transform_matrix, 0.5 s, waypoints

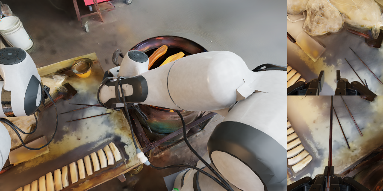R 426 -31 224, 10 32 -94, 90 -43 -5, 7. L 471 276 314, 19 25 -95, 75 -66 -3, 28. Camera -7 -26 965, 51 -17 -84, -32 -95 0
right matrix: 0.422 0.901 0.099 0.426 0.845 -0.430 0.319 -0.031 0.330 -0.051 -0.943 0.224; gripper: 0.007
left matrix: 0.635 0.749 0.188 0.471 0.707 -0.662 0.249 0.276 0.311 -0.025 -0.950 0.314; gripper: 0.028

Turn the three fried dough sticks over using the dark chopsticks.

right matrix: 0.222 0.971 0.088 0.422 0.896 -0.239 0.375 0.046 0.385 -0.004 -0.923 0.076; gripper: 0.000
left matrix: 0.679 0.694 0.239 0.440 0.655 -0.720 0.229 0.312 0.331 0.001 -0.944 0.350
